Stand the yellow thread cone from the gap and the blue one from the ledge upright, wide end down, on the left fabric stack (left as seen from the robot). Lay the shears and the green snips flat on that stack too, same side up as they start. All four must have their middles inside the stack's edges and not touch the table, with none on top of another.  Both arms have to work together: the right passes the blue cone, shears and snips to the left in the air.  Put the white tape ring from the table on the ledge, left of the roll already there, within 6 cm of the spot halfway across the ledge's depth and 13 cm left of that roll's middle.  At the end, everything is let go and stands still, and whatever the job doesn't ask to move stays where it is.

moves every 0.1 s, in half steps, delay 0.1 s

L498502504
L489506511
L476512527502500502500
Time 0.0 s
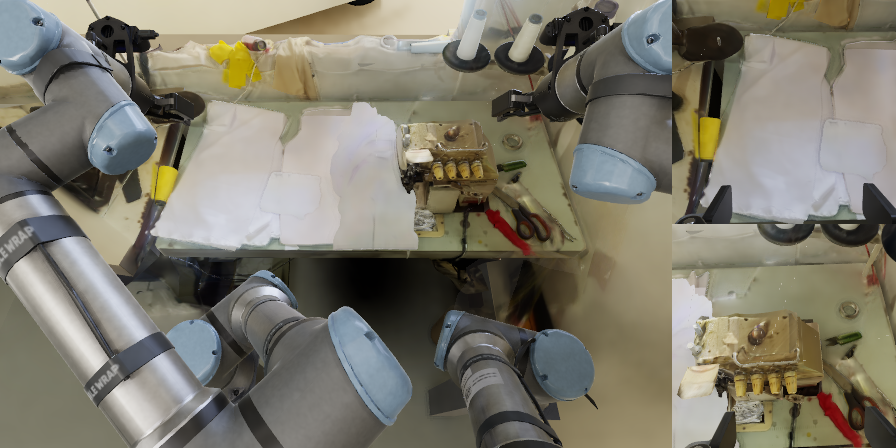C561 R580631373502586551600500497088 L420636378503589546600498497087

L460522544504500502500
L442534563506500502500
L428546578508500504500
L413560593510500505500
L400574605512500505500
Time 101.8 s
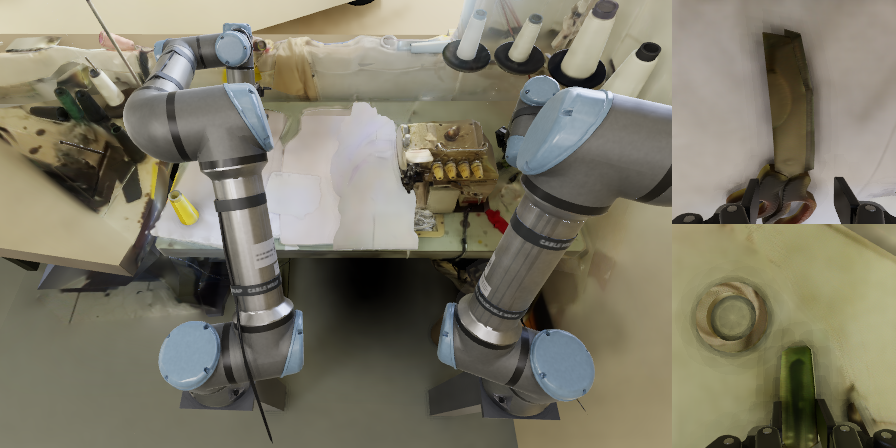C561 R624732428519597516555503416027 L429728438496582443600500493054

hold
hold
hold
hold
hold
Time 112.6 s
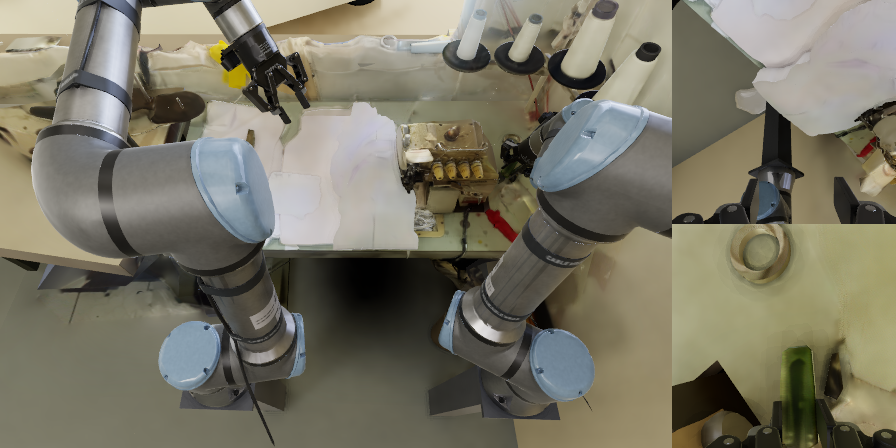C561 R618726416493596529576523440027 L478651396548577458565500576054

R499500484500500502490
R495494446502496508490
R484486395503490518490
R465480344509484527490
R441480308514480535490
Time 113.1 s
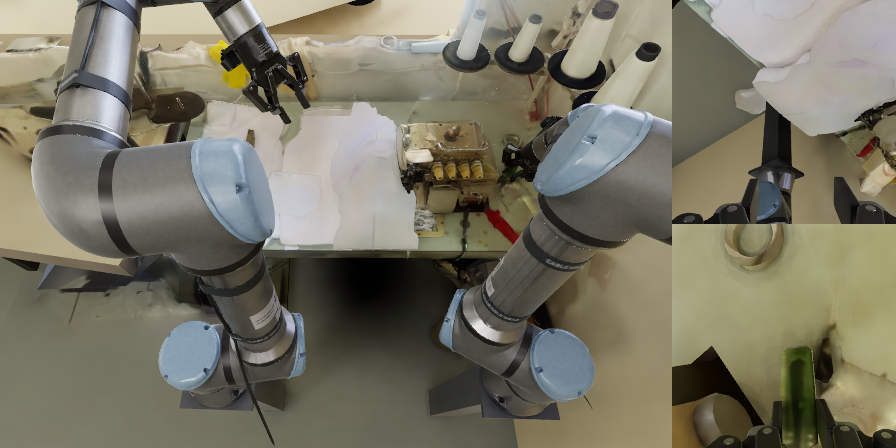C561 R617725410490595529576526441027 L478651396548577458565500576054

R415482295522478537490
R398490308528480538490
R395496340530484532490
R410500385527490526490
R438502428519494517490
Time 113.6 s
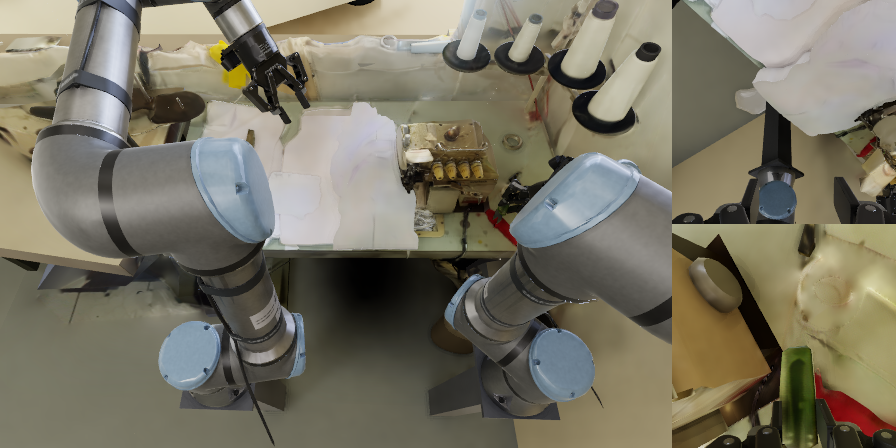C561 R606723381469588536576546453027 L478651396548577458565500576054

R462502460512498509490
R481502481506500504490
R490502491
R496502496
hold
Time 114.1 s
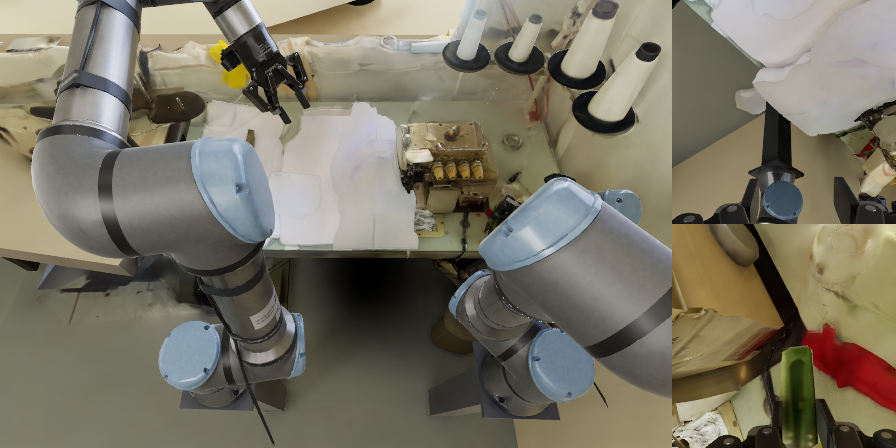C561 R600723374464584542574553457027 L478651396548577458565500576054

hold
hold
hold
R504494502500496498490
R510478505500488492490
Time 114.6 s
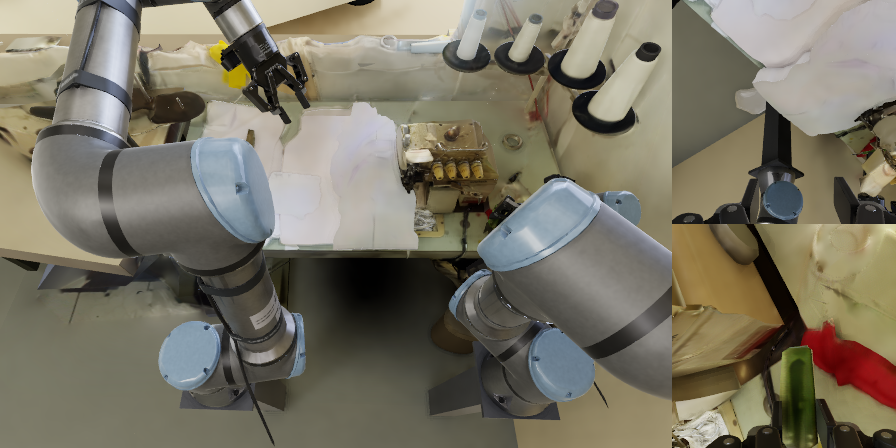C561 R599723374464583542573553457027 L478651396548577458565500576054

R518452507501478484490
R524420505501464476490
R526388503502452468490
R524356495502440462490
R515328483502432456490
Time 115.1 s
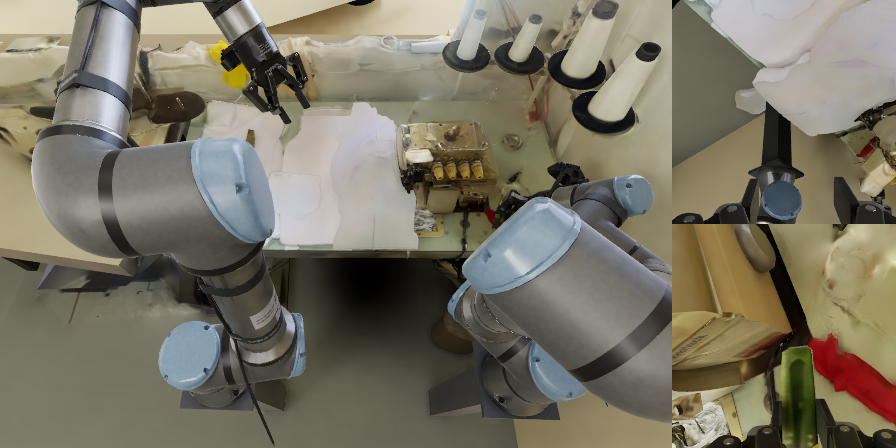C561 R602715375467586538583546468027 L478651396548577458565500576054

R502312470500428456490
R488306455500430456490
R479314445500434460490
R473338442500444466490
R475376451499456476490
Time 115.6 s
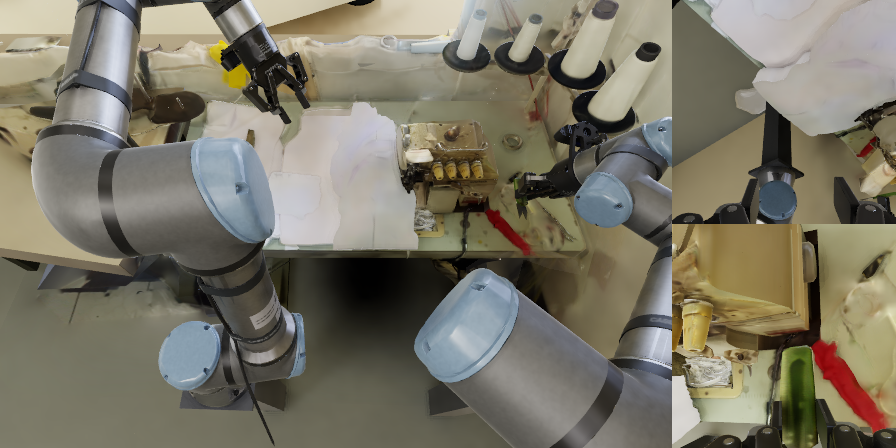C561 R603689371475593528597526500027 L478651396548577458565500576054

R480418465499472484490
R487452477498482492490
R493474488500490496490
R496486494
R498492498
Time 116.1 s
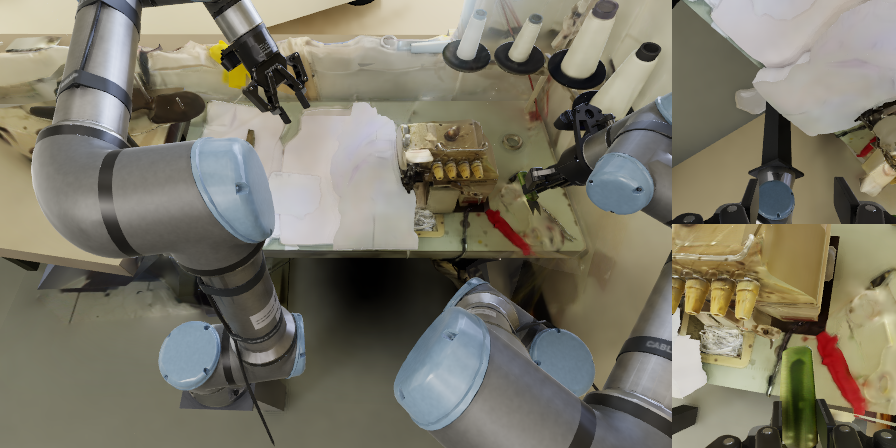C561 R600676365479595524597518515027 L478651396548577458565500576054

R498496498
hold
hold
hold
R498498504
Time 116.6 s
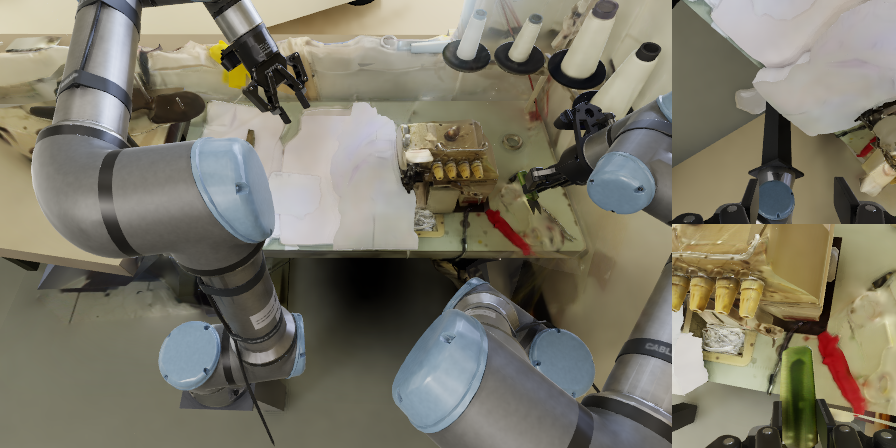C561 R600676365479595524597518516027 L478651396548577458565500576054

R489490513498496498490
R474480531498490498490
R453468549496482496490
R428456570496474494490
R397448590496468492490
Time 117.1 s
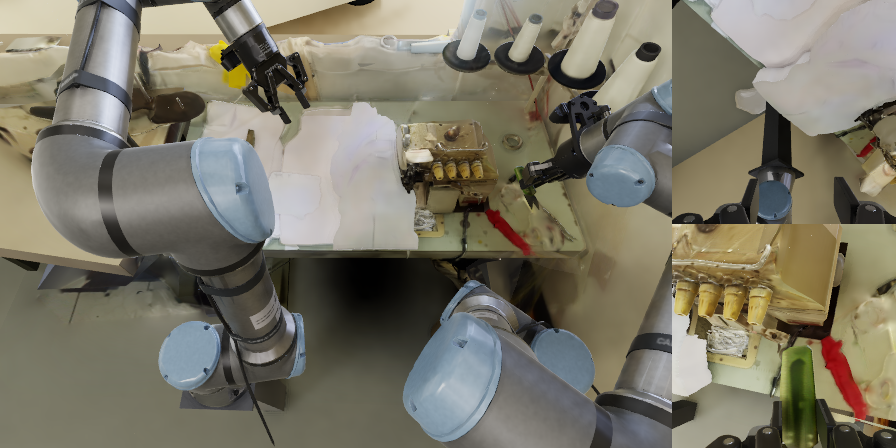C561 R597673368479595523597517519027 L478651396548577458565500576054

R364442607497460490490
R327440619499456490490
R289440625499452490490
R327456595500462492490
R297460591502462492490
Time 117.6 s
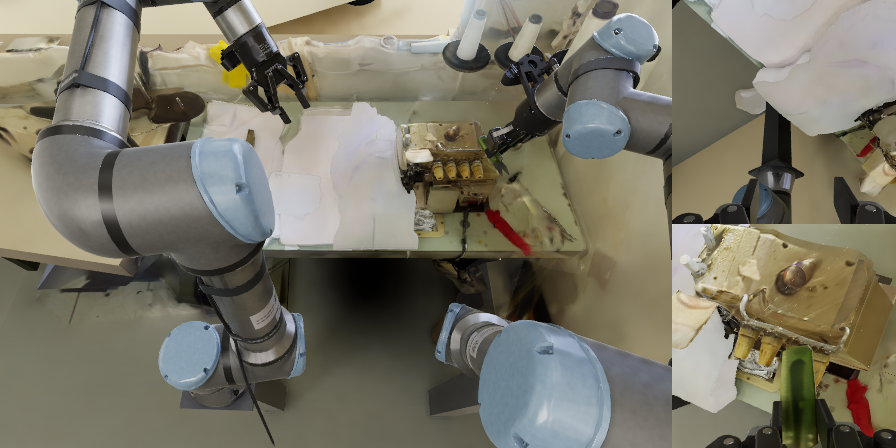C561 R577664384479596517591513539027 L478651396548577458565500576054

R265466579502460492490
R306476559502468494490
R269478551504464492490
R242484536504462494490
R288490524504470494490
